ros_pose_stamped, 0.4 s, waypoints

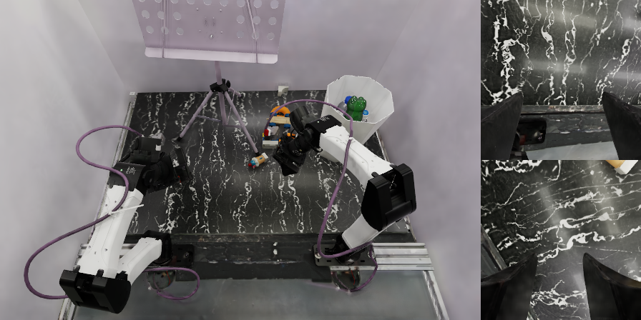R 273 -117 143, 6 48 -87, 92 -37 -14, 52. L 201 246 189, 53 -14 -84, 19 -94 28, 92. Camera -182 25 950, 51 2 -86, 0 -100 -2
right_pose: {position: {x: 0.2734, y: -0.1171, z: 0.1425}, orientation: {x: -0.812, y: -0.527, z: -0.163, w: 0.190}}
right_gripper: {position: 0.0519}
left_pose: {position: {x: 0.2007, y: 0.2459, z: 0.1891}, orientation: {x: 0.950, y: 0.131, z: 0.261, w: 0.111}}
left_gripper: {position: 0.0922}

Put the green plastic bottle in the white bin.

right_pose: {position: {x: 0.2554, y: -0.1451, z: 0.1525}, orientation: {x: -0.875, y: -0.436, z: -0.157, w: 0.142}}
right_gripper: {position: 0.0516}
left_pose: {position: {x: 0.2000, y: 0.2459, z: 0.1890}, orientation: {x: 0.951, y: 0.131, z: 0.258, w: 0.112}}
left_gripper: {position: 0.0924}
